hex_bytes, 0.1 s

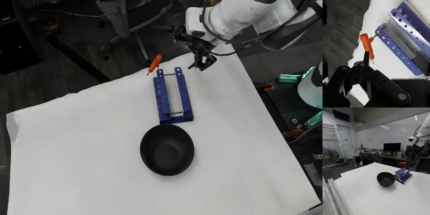R 66 626 561, -41 88 26, 64 48 -60, 76. Camera 840, 0 86 52, 100 0 0

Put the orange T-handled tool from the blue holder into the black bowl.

7ED7F58298197F87D024F
